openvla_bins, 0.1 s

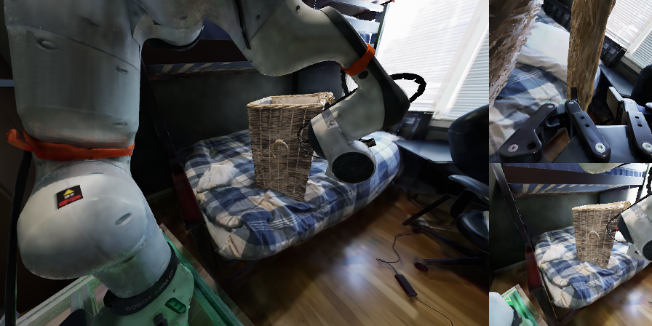R 406 -67 569, 55 -24 80, 74 -30 -60, 42. Camera 550, -9 -88 -46

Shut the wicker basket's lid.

133 117 119 121 135 111 114
